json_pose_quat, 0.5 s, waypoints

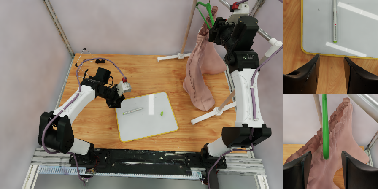R 451 -291 480, 99 5 -12, 4 -100 -1, 47. L 271 160 142, 19 -58 -79, -95 -32 1, 39. Camera -184 13 963, 53 2 -85, 3 -100 -1
{"right": {"position": [0.451, -0.291, 0.480], "rotation": [0.017, -0.749, -0.015, -0.662], "gripper": 0.047}, "left": {"position": [0.271, 0.160, 0.142], "rotation": [0.192, 0.768, -0.552, 0.262], "gripper": 0.039}}

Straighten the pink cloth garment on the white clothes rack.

{"right": {"position": [0.516, -0.285, 0.468], "rotation": [0.024, -0.748, -0.029, -0.662], "gripper": 0.038}, "left": {"gripper": 0.040}}
